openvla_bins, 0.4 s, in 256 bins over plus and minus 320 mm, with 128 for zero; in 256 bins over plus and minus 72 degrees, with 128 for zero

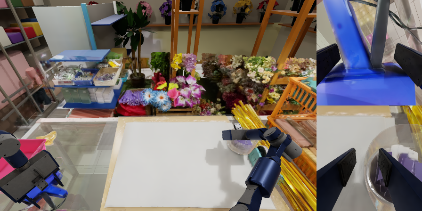R 378 159 792, 2 22 98, 100 -1 -1, 36. L -442 357 611, 13 85 52, -49 51 -71, 86. Base. Camera 659, -2 -81 -58

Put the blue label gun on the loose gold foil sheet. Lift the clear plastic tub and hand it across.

128 128 128 128 128 129 0 128 128 128 128 128 128 139 128 128 128
